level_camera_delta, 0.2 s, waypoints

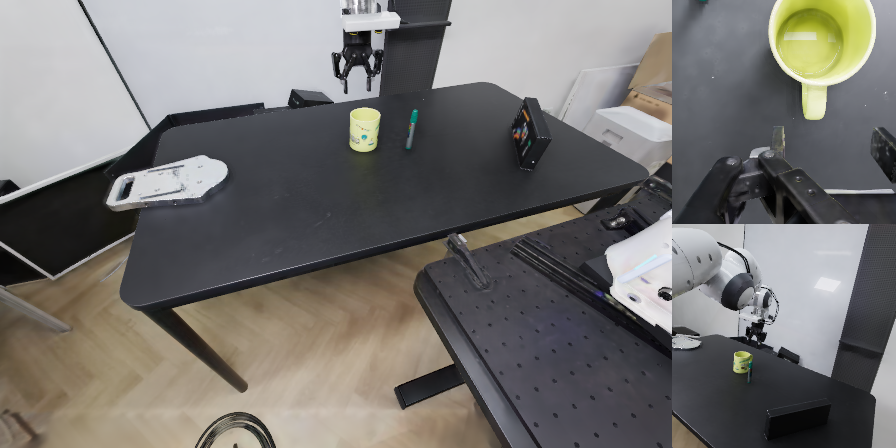R 56 325 833, 3 98 -18, -97 -1 -25, 66. Camera 457, -1 73 68, 100 2 0

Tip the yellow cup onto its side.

R500504505501500500499
